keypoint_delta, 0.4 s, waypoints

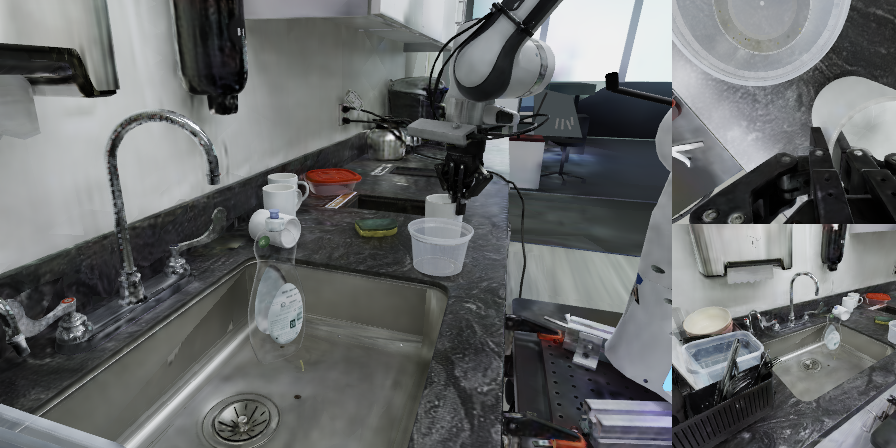R 246 258 841, -1 100 1, -55 -2 83, 6. Camera 487, 0 33 94, 100 0 0

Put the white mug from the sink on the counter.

R500505499497501506503501497
